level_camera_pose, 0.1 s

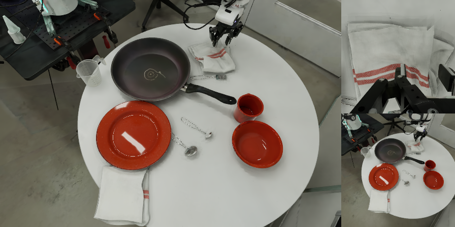R 221 680 681, -2 100 2, 96 2 26, 51. Camera 741, 1 89 46, 100 -1 0
R555670420498600502596502526051

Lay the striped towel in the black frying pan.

R556676420500600500596500528051
